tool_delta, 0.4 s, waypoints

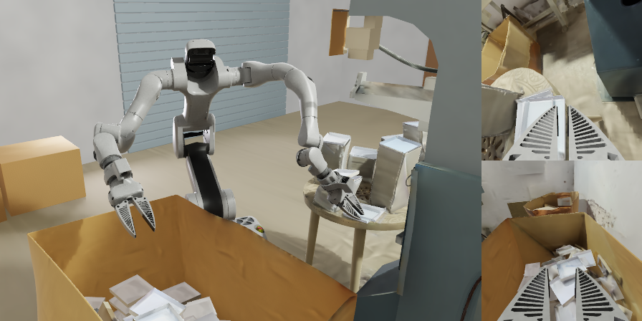R -279 600 1070, 49 50 -71, -84 7 -53, 48. L 479 795 1534, 65 76 4, -56 52 -64, 17. Base. Camera 832, 0 34 94, 100 0 0

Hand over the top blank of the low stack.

R524500471500500500502 L498503516499500501501 B500500500
